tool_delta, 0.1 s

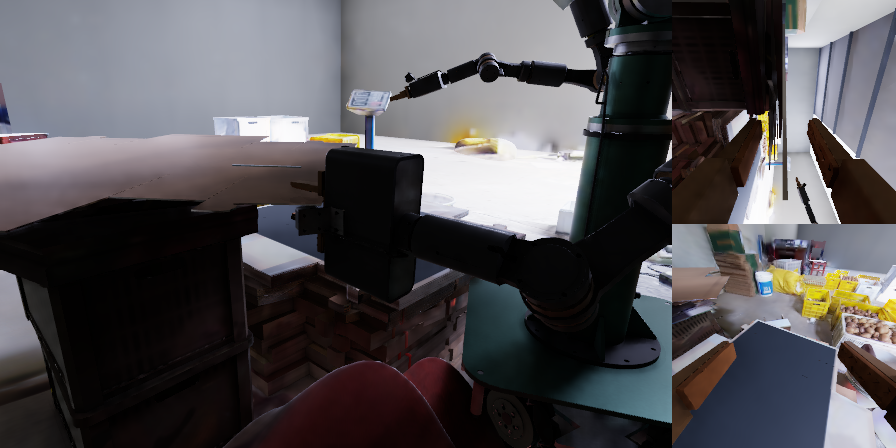R 192 1 1368, -88 35 33, 34 -4 94, 72. L -40 118 476, -72 -2 69, 2 -100 -2, 31. Camera 735, 0 29 96, 100 0 0

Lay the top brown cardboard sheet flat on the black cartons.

R500500500 L499500493500500500541
